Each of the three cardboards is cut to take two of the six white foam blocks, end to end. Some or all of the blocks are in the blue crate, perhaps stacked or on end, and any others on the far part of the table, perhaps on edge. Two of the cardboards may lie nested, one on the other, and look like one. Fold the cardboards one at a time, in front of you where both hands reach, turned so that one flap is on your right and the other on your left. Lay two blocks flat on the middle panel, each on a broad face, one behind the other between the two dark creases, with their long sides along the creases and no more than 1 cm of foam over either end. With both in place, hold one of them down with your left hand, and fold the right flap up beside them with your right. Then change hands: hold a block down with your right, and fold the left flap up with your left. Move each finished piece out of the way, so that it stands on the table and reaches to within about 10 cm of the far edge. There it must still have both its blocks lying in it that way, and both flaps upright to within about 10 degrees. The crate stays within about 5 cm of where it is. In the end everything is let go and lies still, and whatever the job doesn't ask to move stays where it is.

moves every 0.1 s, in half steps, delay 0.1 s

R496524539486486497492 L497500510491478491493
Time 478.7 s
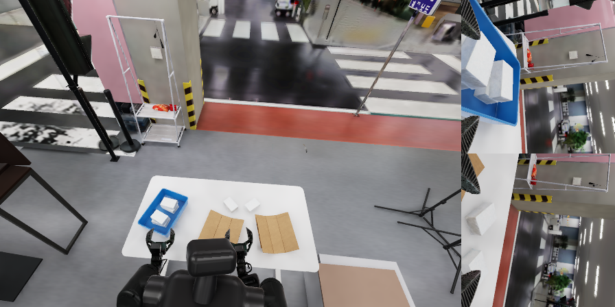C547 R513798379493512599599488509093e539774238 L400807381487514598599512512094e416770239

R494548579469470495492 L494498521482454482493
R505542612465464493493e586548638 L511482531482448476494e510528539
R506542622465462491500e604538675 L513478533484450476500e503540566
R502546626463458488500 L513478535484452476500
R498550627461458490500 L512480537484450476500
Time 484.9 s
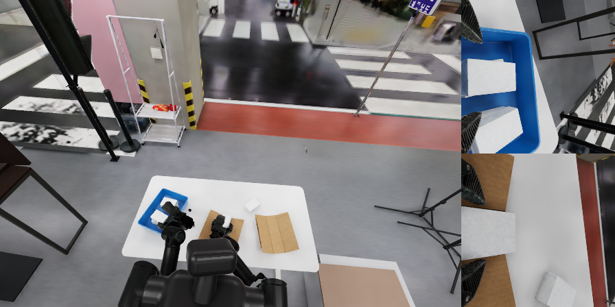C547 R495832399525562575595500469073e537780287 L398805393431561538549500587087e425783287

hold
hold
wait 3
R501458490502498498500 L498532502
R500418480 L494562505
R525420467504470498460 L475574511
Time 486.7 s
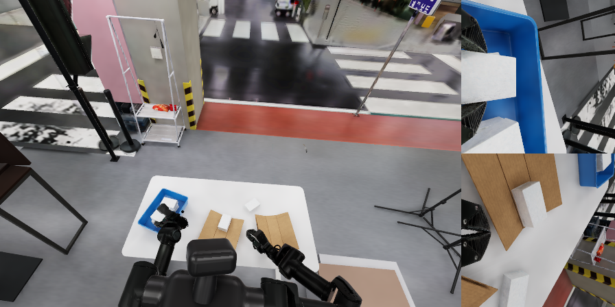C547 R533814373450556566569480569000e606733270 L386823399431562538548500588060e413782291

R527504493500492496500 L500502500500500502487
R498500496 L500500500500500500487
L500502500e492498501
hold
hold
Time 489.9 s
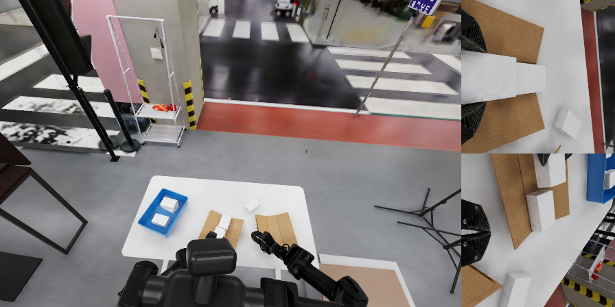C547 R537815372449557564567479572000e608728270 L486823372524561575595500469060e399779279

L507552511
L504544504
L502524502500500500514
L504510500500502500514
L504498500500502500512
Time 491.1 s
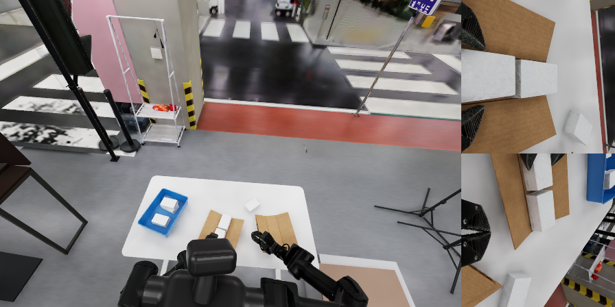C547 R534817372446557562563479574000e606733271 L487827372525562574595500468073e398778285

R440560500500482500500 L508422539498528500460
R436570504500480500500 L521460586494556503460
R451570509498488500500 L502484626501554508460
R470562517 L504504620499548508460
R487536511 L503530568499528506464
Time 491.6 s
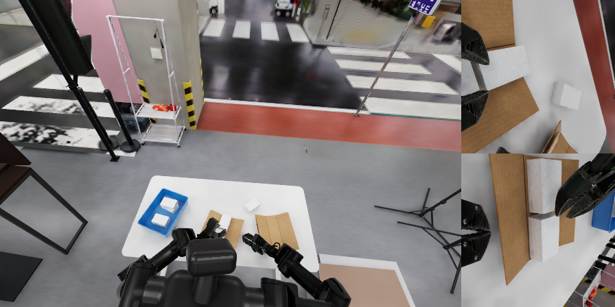C547 R523831373440558556555478581000e600745273 L493822387551566555575498434026e394774301

R494512505 L489536533502506504475
L499534494498502502490
L495518494
L498504498
Le505506493
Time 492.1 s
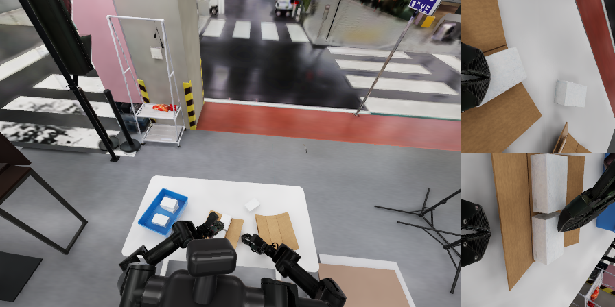C547 R522833374440558556555479581000e598748274 L492826391551567554573500432000e393771308

hold
hold
L498504500
L498508500
L498508500
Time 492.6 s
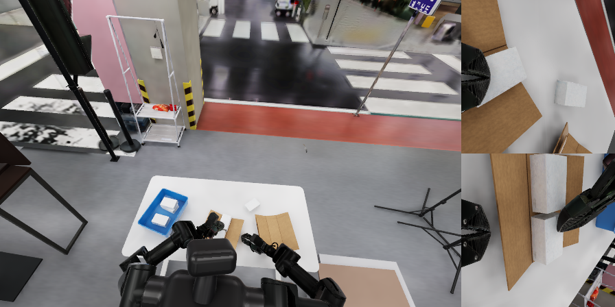C547 R522833374440558556555479581000e598748274 L492826391551567554573500432000e394772308

L498506498
L498504498
L498504498
L498504498
L498504498
L500504498
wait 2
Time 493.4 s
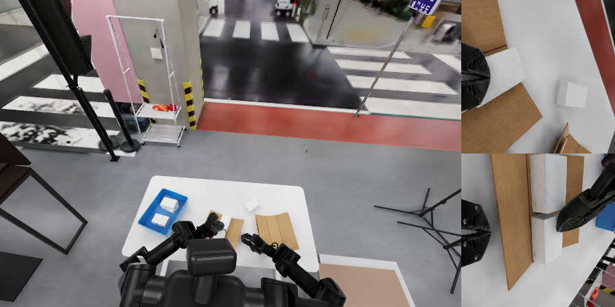C547 R522833374440558556555479581000e598749274 L492826392551567555573500432000e394772307

R484498504
R469498509
R457470512502510502500
R457446514502520502500
R449438513502524502500
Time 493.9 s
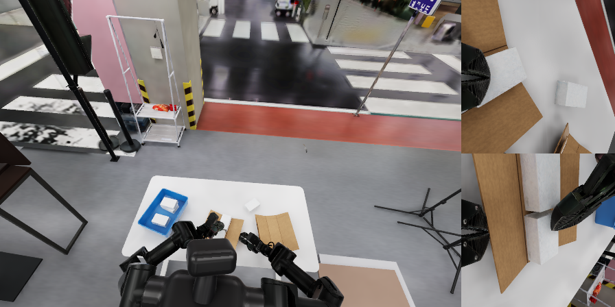C547 R516829376445558560561479576000e596751275 L492827392551567555573500432000e394772307

R443444516502528502500
R441458512500524504500
R445466509500520504500
R455474512502520502500
R453474515502518502500
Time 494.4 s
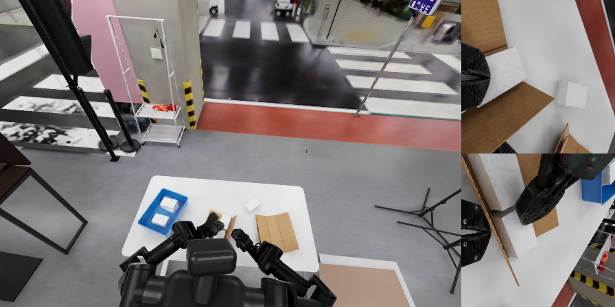C547 R505821379460558571577479561000e590758276 L492827391551567555573500432000e394772307

R471484509502510502500
R486488505e485514495
R500494502
hold
hold
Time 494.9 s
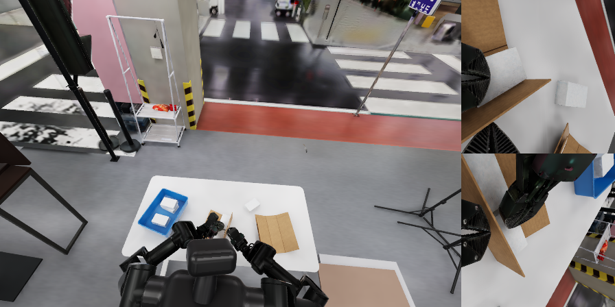C547 R501820380463557573579479557000e586762277 L492827391551567555573500432000e394772307

hold
hold
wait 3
R516486496 L499492508
R529472491 L500484516
R522442500500504500500 L487460515502508500500
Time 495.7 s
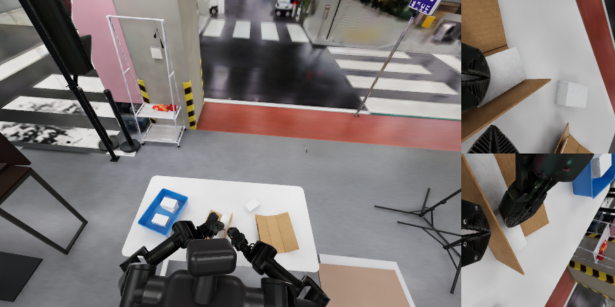C547 R504817379463557573579479557000e585763277 L492826392551568553573500431000e391770308

R507420507498508502500 L477440512506516499500
R486430523499530508500 L449454517512536501500
R477456532497552510500 L433482513516552500500
R460486522491556515500 L409506513517554506500
R464496526491556515500 L414512504515556505500
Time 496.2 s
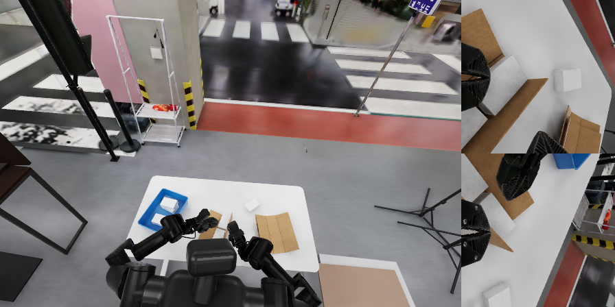C547 R502804384484558579594486530000e571771278 L479821392567564537545506411000e379759312

R468506523489558515500e335560498 L416510508515556505500
R466508521487558515500e342538506 L413514511515554505500
R466516519487558515500 L417514512515554505500
R464520522489558515500 L415518514515554505500
R469554513493538511500 L456538520510536503500
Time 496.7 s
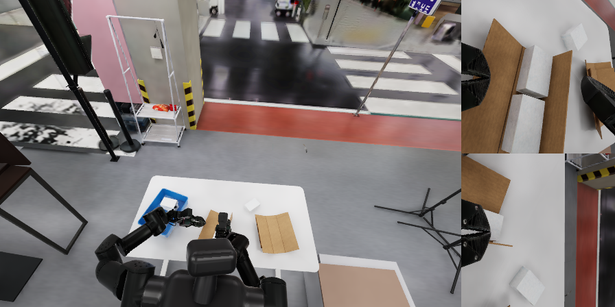C547 R496806390519565573597499477000e538781280 L459825391577564506493517402000e373751316

R477582508496518504500 L493556529506516501500
R494594499496508500500e517500506 L513536513502506498500
R493588495e527500507 L505508510e516512502
R500562500 L501492508
R498542498 L507490505
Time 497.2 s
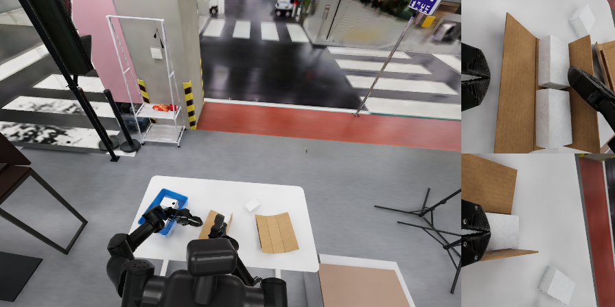C547 R493824391523567571595501468000e535781282 L458833394577564502487519403000e380755320

R498520500 L504492504
R500510498e513498511 L504492504
R500504498e513498511 L504492504
L502494504
L502494504
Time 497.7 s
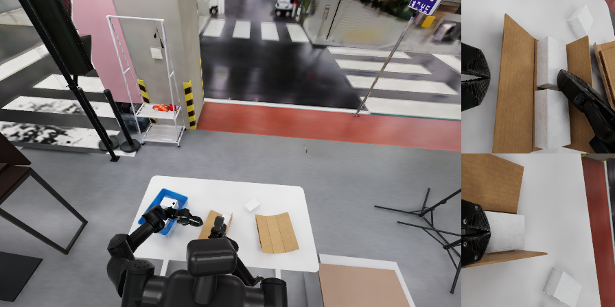C547 R493826391523567571595501469000e537781283 L458833394577564502487519403000e380755320

hold
hold
hold
hold
R500502500 L516500494
R500504500 L529498489
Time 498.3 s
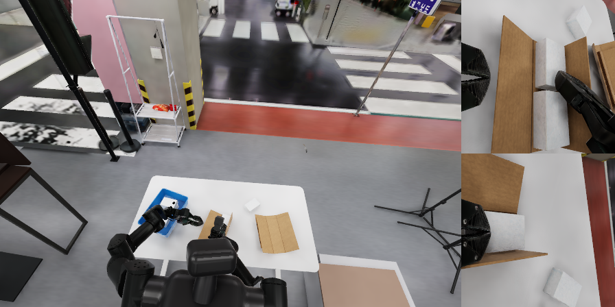C547 R493827391523567571595500469000e537780284 L459832394577564503487520403000e379755319

L541474484502488498500
Re520496518 L540456480500476496500
Re524494522 L548448473501470492500
L553454471501466490500
L551470467499470492500
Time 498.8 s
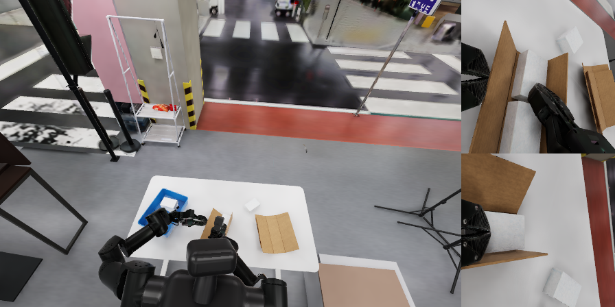C547 R493827391523567571595500469000e539780286 L469823392576561522511521403000e373754313

L547478469499474494500
L544484476501476494500
Re520494518 L542486476501478494500
Re520494518 L526492481500488496500
L515496486
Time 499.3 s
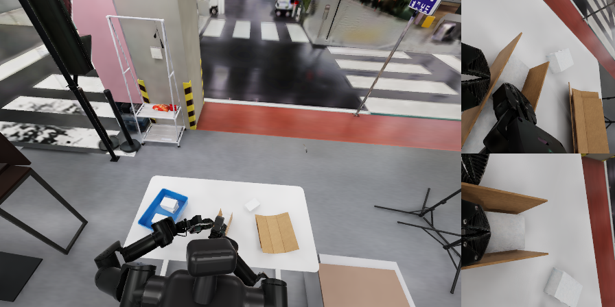C547 R493827391523567571595501469000e540780287 L479819388573557537530522407000e371755307

hold
hold
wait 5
R501492506 L473492493
R503484514 L446482485
R503446514 L452476485496484500526
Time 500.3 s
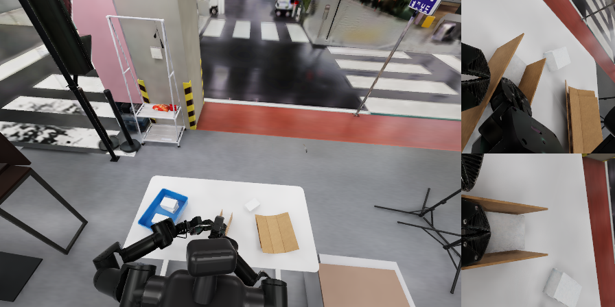C547 R493826391523568570595500469000e543779288 L475817386573557538531521407000e370755305

R503410512 L480472482492468497526
R536404498505496512519 L512472477489458493523
R574422481506494520519 L516478482489450495509
R621456466506494523517 L528478479489448493500
R624478458505490530507 L528478481487446491500e570584461
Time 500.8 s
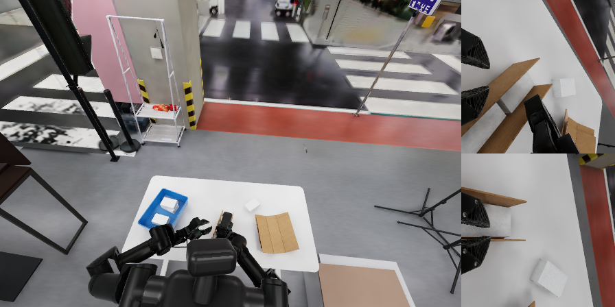C547 R504811388510569572596512475017e558775282 L473812383555559559567512426026e372759298

R640490454503492528500 L528480483487446491500e594592455
R638490454505492528500 L527480485489444491500
R640490454505492528500 L525494487489448491500
R642494450503492526500e611376399 L525510487487452491500
R642494452501494526500e588366413 L514542495491472495500
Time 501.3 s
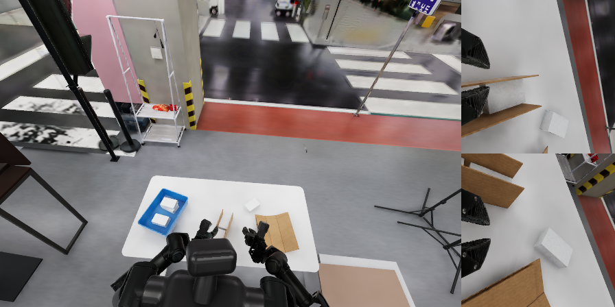C547 R536810376483566573591539486019e590755258 L479809381525563573594502466026e392776289

R642498452501494526500 L508562499496492496500
R646502453500492524500 L496556500
R646504449500492524500 L498536496
R648508451500494524500 L500516498500500502475
R648510455501494526500 L498510498500500502475
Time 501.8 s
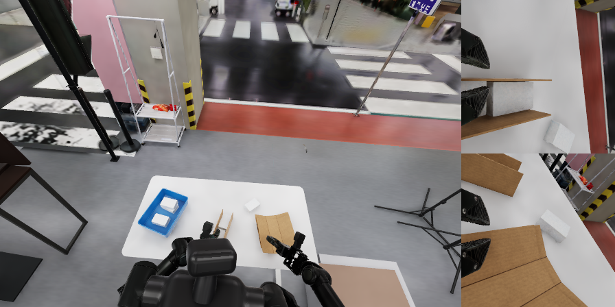C547 R567810362458557570578563496019e603731246 L480818381524564573595500469019e398779285

R645518458501494526500 L500504498500500500482
R643526460501494526500 L500504500
R639534460501492526500
R629540463500492522500
R588528479499496510500e498540560
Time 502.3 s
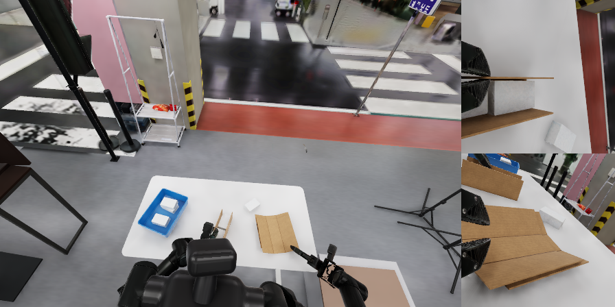C547 R599815350438542566559581503019e605730256 L480818381524564573595500470003e398779285

R579522484499496514500e484564564
R583514490506496518500
R566510499503500512500
R536500515503502506500
R516492519
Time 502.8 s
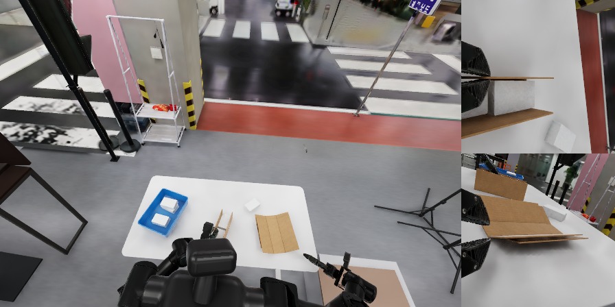C547 R613820345432536564549587504019e602741271 L480818381524564573595500470003e398779285

R505494512
R501496508
R503496506
R503496506
R503496506
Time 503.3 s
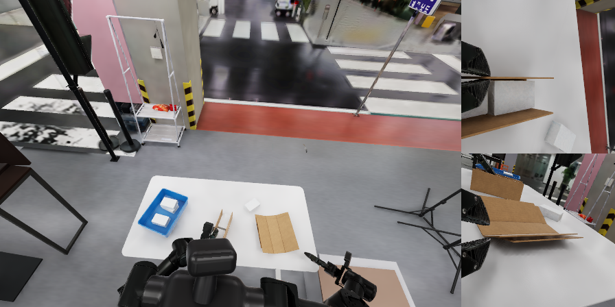C547 R613819346432536564550587504019e602742273 L480818381524564573595500470003e398779285

R500498504
hold
hold
L493478513
L489454527498498500498
L471458575502492500498
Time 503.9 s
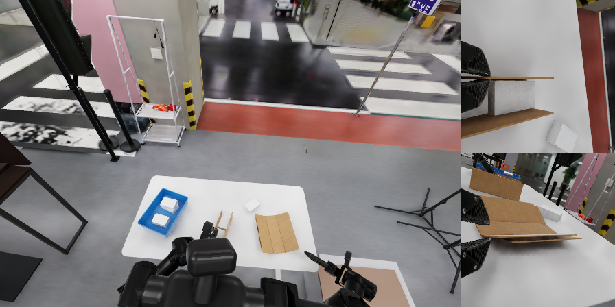C547 R613819346432536564550586505019e602742273 L479816382523566572595500469003e399778288

L459472617504488498498
L447490632502486500498
L449488632502488500498
L450490629502488500498
L450490629502486500498
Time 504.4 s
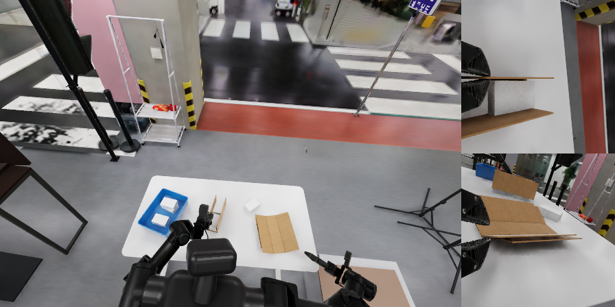C547 R613819346432536564550586505019e602742273 L468814410517565574597500478003e403776303

L451490631502486500498
L451488631504488500498
L457494613504490500498
L465502594502490500498
L485518552
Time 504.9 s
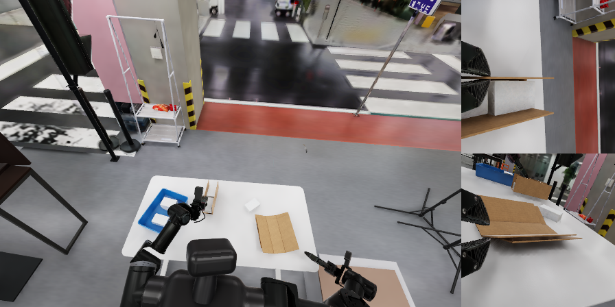C547 R613819346432536564550586505019e602742273 L457815438510564576599500487003e406771318

L496524520
L504520502500500500516
L504508500500500500516
L504502500500500498514
L504498500500500498506
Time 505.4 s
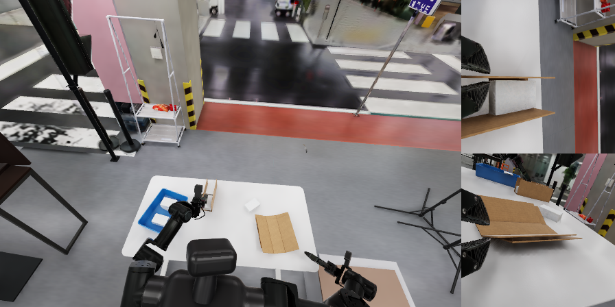C547 R613819346432536564550586505019e602742273 L456819441509564576599500488016e408770321

hold
hold
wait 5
R479516516500500498500 L500484498
R461534532501500494500 L500468496
R446534542 L492440485500500498511
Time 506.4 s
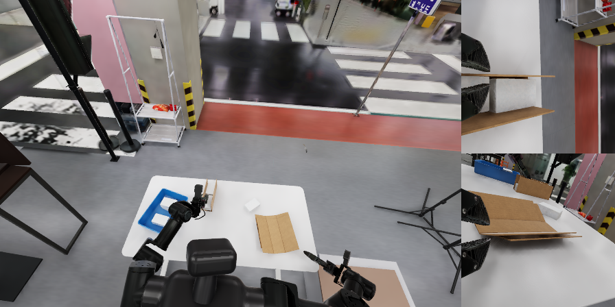C547 R610822349434538565553585505019e602743273 L457816440509565576599500488018e407770320

R446528542 L483424474498500496511
R465514532 L444450459484492479509
R480504518 L411488449470486465500
R495502507498500500481 L376510446462478464540
R494500503498500502481 L378512446460474466540
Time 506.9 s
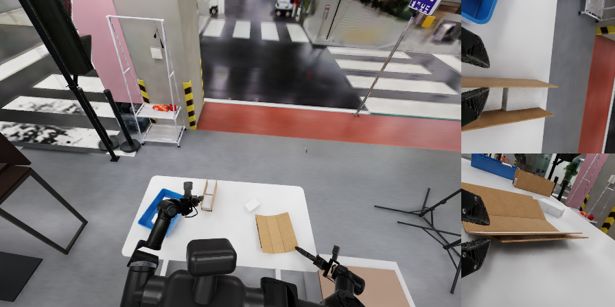C547 R603826355434538565553585505013e600746273 L444808427519576563597478497036e402770318

R498498500500500502487 L382514447459466474540
L388516447458462480532e472488501
L405512453463458488521e465490493
L397516454464452500512
L425518453468450503505
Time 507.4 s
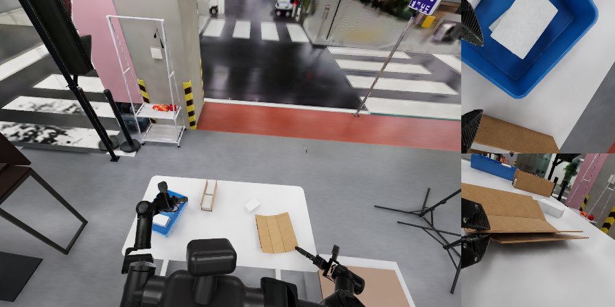C547 R603826355433537565552585505003e600746273 L417811414514591539587470539086e394767316

L429514457472448505500e406470465
L433514456475450509500e374442468
L429520453475450514500
L441520454477450514500
L444514457479450514500
